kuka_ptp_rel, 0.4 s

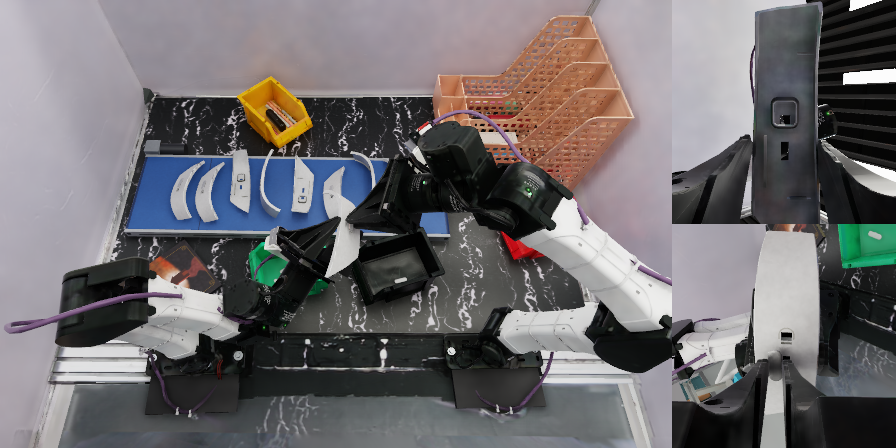R joints 53 67 84 -54 -12 73, 136 -11 356, 32 74 -60, -8 -61 -79, 8. L joints -80 72 16 86 -40 -106, 130 13 327, 75 -54 38, 11 67 74, 47. Camera -203 36 946, 49 -2 -87, -2 -100 1

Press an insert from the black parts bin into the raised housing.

R: PTP_REL {A1 0.30, A2 0.09, A3 -0.14, A4 -0.23, A5 0.05, A6 -0.35}
R: GRIP(0.0)
L: PTP_REL {A1 0.21, A2 -0.20, A3 0.01, A4 0.13, A5 0.36, A6 -0.20}
L: GRIP(2.8)
